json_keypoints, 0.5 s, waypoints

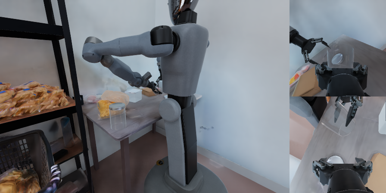R 332 -289 107, -30 21 -93, 91 36 -22, 102. L 282 -163 119, -9 -89 -44, -78 34 -53, 87. Camera -383 712 397, 67 -68 -30, -72 -70 0
{"right": {"points": [368.0, -313.8, 218.3, 276.2, -310.6, 119.8, 387.3, -267.1, 93.5]}, "left": {"points": [292.4, -55.2, 171.4, 240.4, -144.6, 90.3, 323.6, -180.5, 147.3]}}

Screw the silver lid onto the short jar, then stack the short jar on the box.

{"right": {"points": [352.4, -321.5, 206.7, 282.4, -347.7, 94.4, 376.4, -268.7, 85.0]}, "left": {"points": [282.8, -64.2, 153.3, 236.3, -167.3, 94.9, 316.2, -182.1, 119.0]}}
